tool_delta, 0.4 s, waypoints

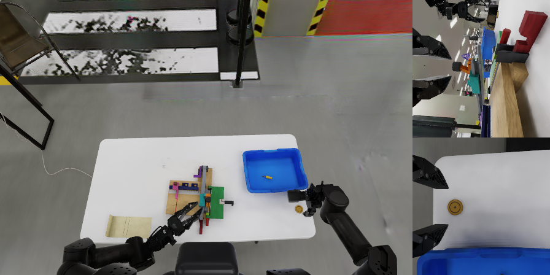R 455 1262 313, 0 100 1, -2 -1 100, 67. L -64 1197 296, 74 11 66, -67 10 73, 31. Camera 1339, -2 87 49, 100 2 0

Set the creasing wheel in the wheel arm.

R493501568502500501501 L500500500500500500501
